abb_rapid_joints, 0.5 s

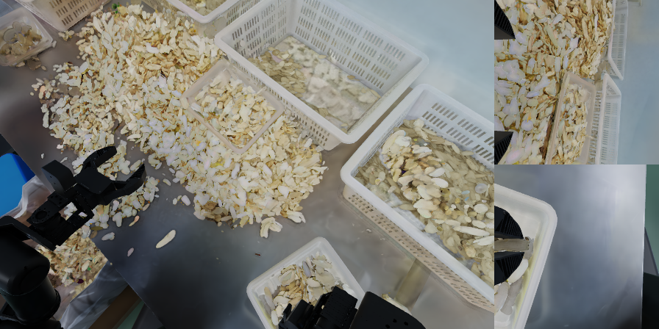R joints 37 -106 -19 -120 -1 -37 70, 238 -294 64, -29 10 -95, 32 95 0, 14. L joints 3 7 10 -157 16 77 -3, 471 227 186, 95 -14 -29, -14 -99 2, 94. Camera 312 -155 815, 36 15 -92, 38 -93 0
T_ROB_R: MoveAbsJ [36.9,-106.5,-19.1,-120.3,-1.4,-36.9,69.8], vmax, fine, tool0;
T_ROB_R: g_MoveTo 14.4;
T_ROB_L: MoveAbsJ [2.7,7.2,9.7,-157.1,15.6,76.9,-3.3], vmax, fine, tool0;
T_ROB_L: g_MoveTo 94.4;

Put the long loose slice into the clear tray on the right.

T_ROB_R: MoveAbsJ [41.3,-108.7,-19.8,-119.1,1.9,-36.1,65.0], vmax, fine, tool0;
T_ROB_R: g_MoveTo 13.6;
